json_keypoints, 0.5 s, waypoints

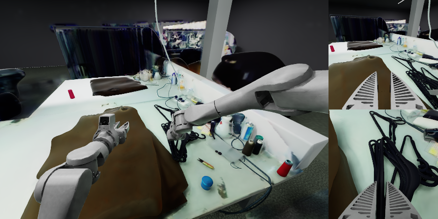R 524 -38 59, 57 6 -82, 10 -99 0, 23. L 424 229 250, 95 0 -31, 0 -100 0, 34. Base. Camera -120 23 649, 87 -1 -50, -1 -100 0
{"right": {"points": [455.2, -44.6, 157.0, 521.5, -16.7, 58.7, 525.8, -59.2, 58.8]}, "left": {"points": [310.3, 228.9, 287.1, 424.4, 201.9, 249.8, 424.4, 256.2, 250.0]}, "base": [0.0, 0.0, 0.000]}

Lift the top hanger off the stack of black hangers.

{"right": {"points": [453.6, -45.0, 152.8, 519.8, -17.1, 54.3, 524.1, -59.6, 54.4]}, "left": {"points": [310.5, 228.9, 287.1, 424.6, 201.5, 249.6, 424.5, 256.7, 249.8]}, "base": [-0.2, 0.0, 0.000]}
